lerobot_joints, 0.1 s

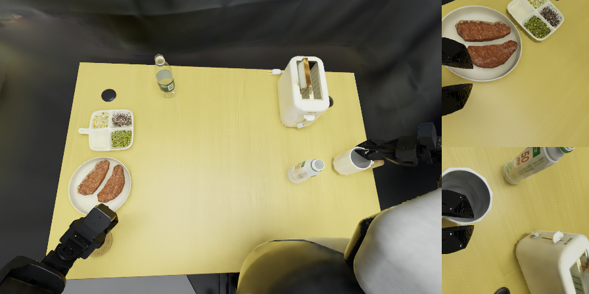R joints 15 -40 -19 -106 5 18 80, 358 -350 116, 26 58 -77, 92 -40 0, 10. L joints 104 43 58 -134 25 17 -15, 156 490 118, 44 -5 -90, -62 -74 -26, 21. Camera 150 201 866, 28 -7 -96, -2 -100 7
{"right_j1.pos": 15.2, "right_j2.pos": -40.3, "right_j3.pos": -18.6, "right_j4.pos": -106.2, "right_j5.pos": 5.1, "right_j6.pos": 18.0, "right_j7.pos": 80.2, "right_grip.pos": 11, "left_j1.pos": 103.7, "left_j2.pos": 43.4, "left_j3.pos": 57.8, "left_j4.pos": -134.0, "left_j5.pos": 25.4, "left_j6.pos": 17.4, "left_j7.pos": -15.3, "left_grip.pos": 23}

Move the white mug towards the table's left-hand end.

{"right_j1.pos": 15.3, "right_j2.pos": -40.2, "right_j3.pos": -18.6, "right_j4.pos": -106.4, "right_j5.pos": 5.0, "right_j6.pos": 18.1, "right_j7.pos": 80.2, "right_grip.pos": 0, "left_j1.pos": 103.7, "left_j2.pos": 43.4, "left_j3.pos": 57.8, "left_j4.pos": -134.0, "left_j5.pos": 25.4, "left_j6.pos": 17.4, "left_j7.pos": -15.3, "left_grip.pos": 24}
